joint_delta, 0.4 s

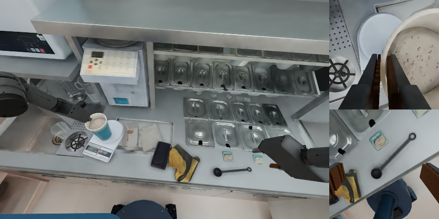R joints 67 5 -114 -74 -113 -103, 381 -501 414, 27 3 -96, -66 -72 -21, 68. L joints -51 67 -74 -109 88 -34, 557 203 391, 24 -22 -94, -36 -93 13, 5. Base. Camera 236 -117 908, 59 -3 -81, -1 -100 3

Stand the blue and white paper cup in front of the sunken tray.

L442468351442480425496
